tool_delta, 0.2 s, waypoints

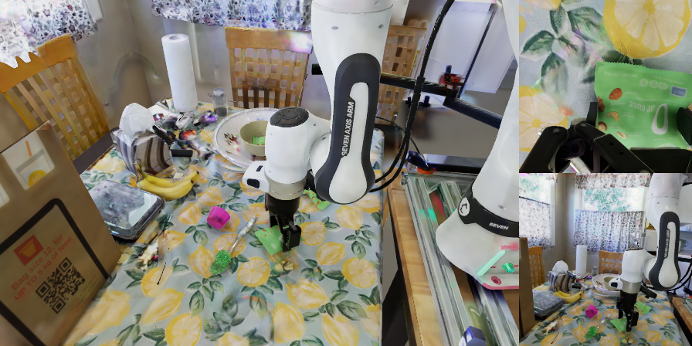R 51 647 502, -1 100 -1, 37 0 -93, 75. Camera 664, 0 66 75, 100 0 0

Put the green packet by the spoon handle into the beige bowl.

R515460414500501499461
